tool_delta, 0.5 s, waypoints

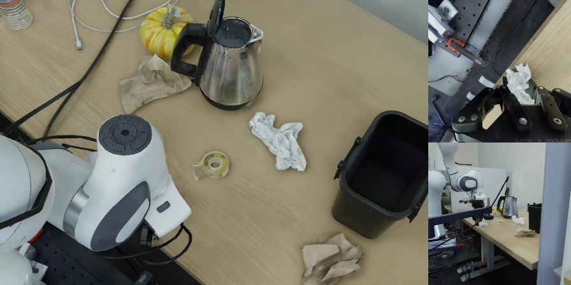R -111 942 341, 0 100 0, 9 0 100, 38. Camera 965, 0 88 48, 100 0 0

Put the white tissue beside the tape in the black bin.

R498501473500500500463
